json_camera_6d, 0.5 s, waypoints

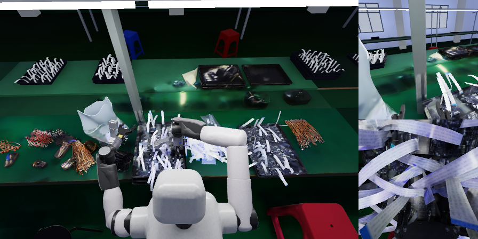R -10 244 1071, 1 76 65, -3 -65 76, 58. L -334 39 1097, 21 -58 79, 97 19 -12, 70. Camera 1077, 0 -63 -78
{"right": {"position": [-0.010, 0.244, 1.071], "rotation": [-0.999, 0.029, -0.017, -0.032, -0.646, 0.763], "gripper": 0.058}, "left": {"position": [-0.334, 0.039, 1.097], "rotation": [0.085, -0.790, -0.608, 0.974, 0.194, -0.116], "gripper": 0.070}}

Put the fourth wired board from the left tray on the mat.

{"right": {"position": [-0.010, 0.245, 1.073], "rotation": [-0.999, 0.028, -0.017, -0.031, -0.643, 0.765], "gripper": 0.058}, "left": {"position": [-0.334, 0.039, 1.097], "rotation": [0.085, -0.790, -0.608, 0.974, 0.194, -0.116], "gripper": 0.070}}
